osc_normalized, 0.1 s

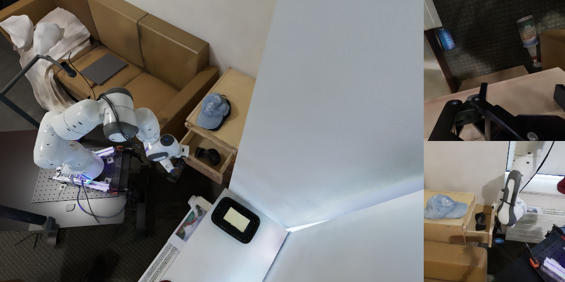R 460 91 -126, 7 7 -99, -60 80 2, 85. Camera 622 -485 1258, 4 45 -89, 100 -7 0

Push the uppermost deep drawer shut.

[0.051, 0.068, -0.004, 0.036, -0.028, 0.002, -0.99]
